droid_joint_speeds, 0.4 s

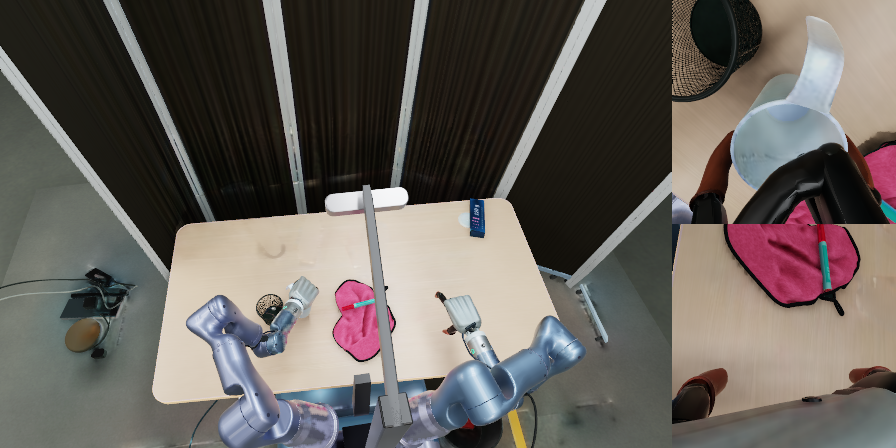R joints 22 -75 -17 -108 -75 96 -32, 311 -285 183, 28 43 -86, 93 9 35, 94, tips -9 77 137, -12 157 142, -21 86 87, -36 86 75, -51 88 65. L joints -68 -87 4 -97 30 59 68, 426 157 101, -5 2 -100, 76 -65 -5, 74, tips 31 79 127, 47 142 138, 39 78 83, 51 81 67, 66 79 55. Camera -162 50 1397, 57 -2 -82, -7 -100 -3

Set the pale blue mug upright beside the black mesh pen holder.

[0.00, 0.00, 0.00, 0.00, 0.00, 0.00, 0.00, 0.00, 0.000, 0.000, 0.000, 0.000, 0.000, 0.000, 0.000, 0.000, 0.000, 0.000, 0.000, 0.000, 0.000, 0.000, 0.000, 0.06, -0.10, 0.02, 0.15, 0.08, -0.03, -0.05, 0.73, 0.000, 0.000, 0.000, 0.000, 0.000, 0.000, 0.000, 0.000, 0.000, 0.000, 0.000, 0.000, 0.000, 0.000, 0.000]
